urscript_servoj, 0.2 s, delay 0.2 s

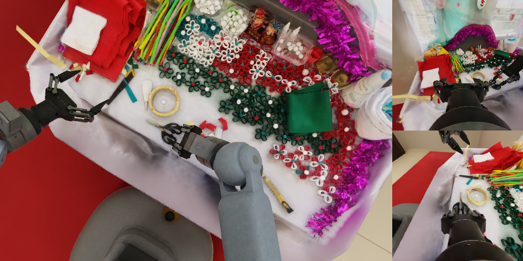R joints -31 80 -20 63 -15 -14 -57, 422 119 11, -5 61 -79, 100 9 1, 34. L joints 84 -76 -54 -107 -1 26 37, 429 341 136, 79 -20 -58, -27 -96 -3, 103. Camera 420 29 868, 5 4 -100, 51 -86 0
servoj([-0.5447, 1.3939, -0.3454, 1.1062, -0.2671, -0.2481, -1.0028]) # right
rq_move(171) # right
servoj([1.4737, -1.3239, -0.9420, -1.8632, -0.0117, 0.4507, 0.6458]) # left
rq_move(0) # left

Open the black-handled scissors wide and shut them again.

servoj([-0.5215, 1.2818, -0.3694, 1.2509, -0.1879, -0.3146, -1.0391]) # right
rq_move(172) # right
